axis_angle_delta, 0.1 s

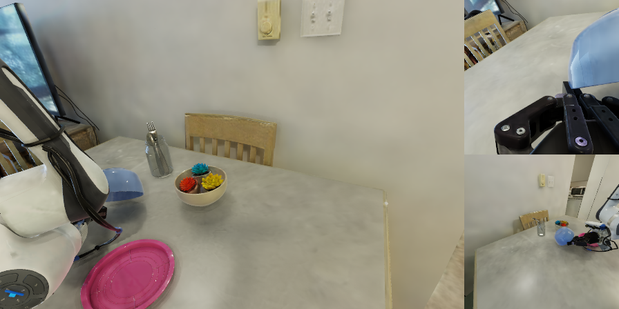R 507 129 71, 61 75 -27, 67 -67 -33, 3. Camera 288 -466 428, 76 46 -45, 49 -87 -7

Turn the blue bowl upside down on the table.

position: -0.2 0.4 0.1; rotation: 0.83 0.55 0.09 5.3; gripper: 0.0
